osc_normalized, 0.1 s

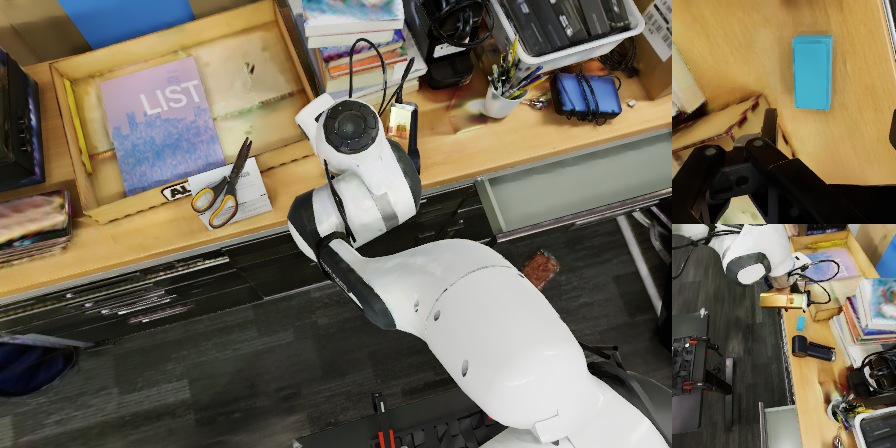R 649 115 449, 28 -4 -96, -91 33 -27, 70. Camera 268 210 1340, 29 -6 -95, -23 -97 0

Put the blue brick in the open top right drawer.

[0.019, -0.007, -0.079, 0.004, -0.001, -0.006, -0.59]
